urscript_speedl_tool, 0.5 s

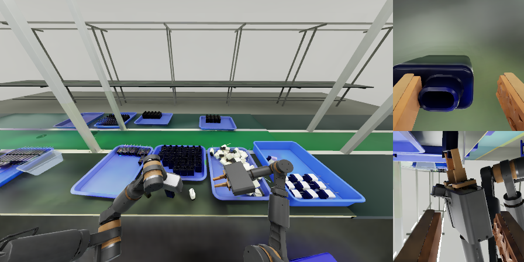R 95 482 313, -96 26 -8, 8 0 -100, 26. L -127 541 316, 6 97 24, 96 1 -27, 36. Base. Camera 613, 0 53 85, 100 0 0

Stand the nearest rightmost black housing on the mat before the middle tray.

speedl(in_tool([0.000, 0.000, 0.000, 0.00, 0.00, 0.00]), a=5) # right
rq_move(161) # right
speedl(in_tool([0.047, -0.011, -0.103, 0.02, -0.02, -0.01]), a=5) # left
rq_move(127) # left
set_base([0.000, 0.000, 0.000])
